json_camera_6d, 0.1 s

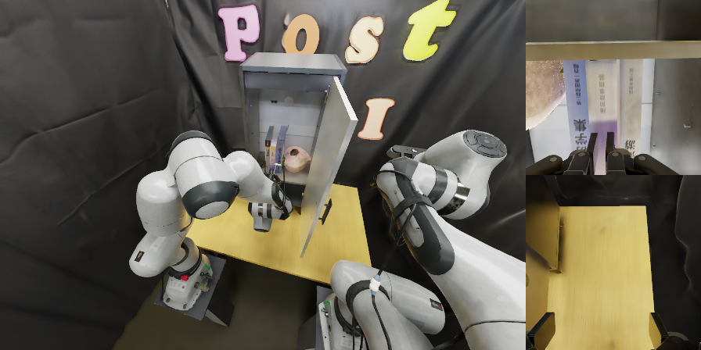R 461 54 652, 12 32 94, 96 19 -19, 89. L 49 -20 981, 16 -76 63, -99 -12 11, 12. Camera 1061, 0 -73 -69
{"right": {"position": [0.461, 0.054, 0.652], "rotation": [0.239, -0.927, 0.290, 0.964, 0.189, -0.188], "gripper": 0.089}, "left": {"position": [0.049, -0.020, 0.981], "rotation": [0.009, 0.635, 0.772, -0.987, -0.116, 0.108], "gripper": 0.012}}

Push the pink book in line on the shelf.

{"right": {"position": [0.461, 0.054, 0.652], "rotation": [0.239, -0.927, 0.290, 0.964, 0.189, -0.189], "gripper": 0.089}, "left": {"position": [0.048, -0.021, 0.974], "rotation": [0.013, 0.646, 0.763, -0.987, -0.115, 0.114], "gripper": 0.012}}
